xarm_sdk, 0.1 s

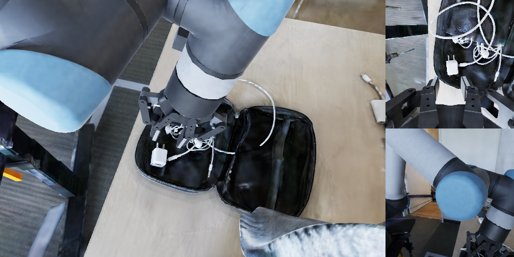R 457 -157 111, -35 -6 -93, 92 -22 -33, 35. Camera 483 -372 554, 2 45 -89, 100 -6 0
arm.set_servo_cartesian([456.6, -156.8, 111.0, -160.6, 7.6, 79.1])
arm.set_gripper_position(348)

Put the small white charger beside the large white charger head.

arm.set_servo_cartesian([453.7, -159.1, 92.5, -158.8, 5.9, 80.4])
